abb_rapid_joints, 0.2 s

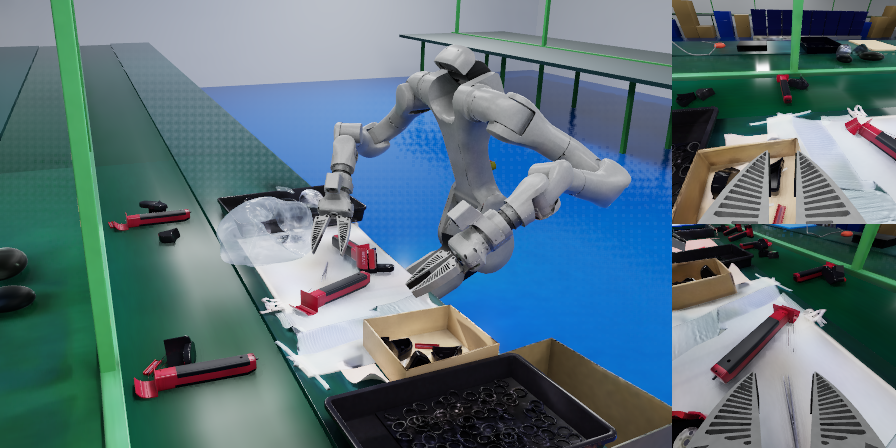R joints -72 -54 -17 -149 56 -63 0, 382 8 78, 40 63 -67, 84 -55 -2, 71. L joints 128 18 -67 -146 -45 50 -32, 339 459 156, 81 -11 -57, -13 -99 1, 31. Camera 982 1678 803, -33 -88 -34, -94 35 0
T_ROB_R: MoveAbsJ [-71.7,-53.5,-16.9,-148.8,56.1,-63.4,-0.3], vmax, fine, tool0;
T_ROB_R: g_MoveTo 71.2;
T_ROB_L: MoveAbsJ [128.0,17.7,-67.2,-146.1,-44.5,50.4,-32.2], vmax, fine, tool0;
T_ROB_L: g_MoveTo 31.5;

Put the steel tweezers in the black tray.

T_ROB_R: MoveAbsJ [-71.3,-57.2,-15.6,-148.3,56.0,-62.2,3.2], vmax, fine, tool0;
T_ROB_R: g_MoveTo 73.2;
T_ROB_L: g_MoveTo 32.9;
